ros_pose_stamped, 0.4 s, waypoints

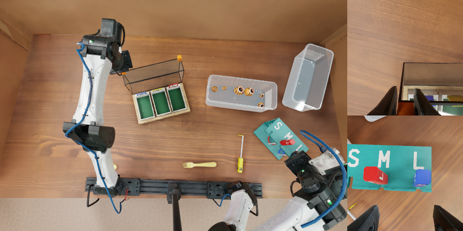R 147 -437 228, 40 -40 -82, -72 -70 -1, 49. L 491 231 188, 25 9 -96, 29 -96 -1, 16. Camera 156 9 862, 20 0 -98, 4 -100 0
right_pose: {position: {x: 0.1468, y: -0.4368, z: 0.2276}, orientation: {x: 0.879, y: -0.374, z: 0.275, w: 0.109}}
right_gripper: {position: 0.0488}
left_pose: {position: {x: 0.4910, y: 0.2310, z: 0.1882}, orientation: {x: -0.981, y: -0.143, z: -0.131, w: 0.025}}
left_gripper: {position: 0.0160}

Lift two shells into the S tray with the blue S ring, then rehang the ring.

right_pose: {position: {x: 0.1486, y: -0.4639, z: 0.2111}, orientation: {x: 0.872, y: -0.399, z: 0.259, w: 0.117}}
right_gripper: {position: 0.0476}
left_pose: {position: {x: 0.4881, y: 0.2262, z: 0.1851}, orientation: {x: -0.983, y: -0.135, z: -0.119, w: 0.021}}
left_gripper: {position: 0.0108}
